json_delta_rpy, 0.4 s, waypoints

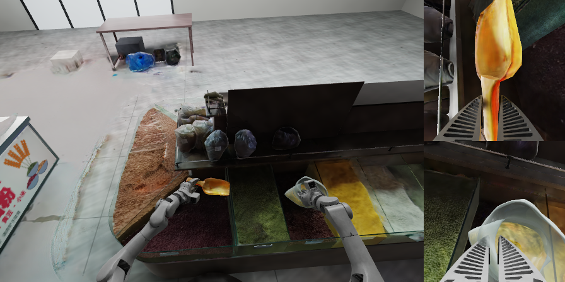R 567 -555 269, 66 -5 -75, 13 -98 18, 16. L 702 50 242, 74 -43 -52, -50 17 -85, 31. Camera -58 -26 1379, 70 -3 -71, -7 -100 -3

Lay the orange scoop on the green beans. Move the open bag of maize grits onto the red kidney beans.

{"right": {"position": {"x": 8.0, "y": -15.8, "z": -103.5}, "rotation": {"roll": 0.0, "pitch": -0.6, "yaw": -1.6}, "grip": 0.00}, "left": {"position": {"x": 1.6, "y": -155.1, "z": 1.1}, "rotation": {"roll": -0.4, "pitch": -2.8, "yaw": -6.9}, "grip": 0.00}}
